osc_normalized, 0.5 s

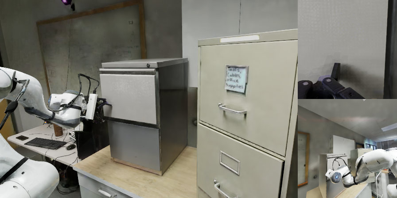R 645 285 386, 88 -27 -40, -42 -2 -91, 87. Camera -174 -560 735, 81 54 -23, 55 -83 -5

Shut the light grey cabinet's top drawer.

[0.018, 0.002, 0.001, 0.004, 0.002, -0.003, -1.00]
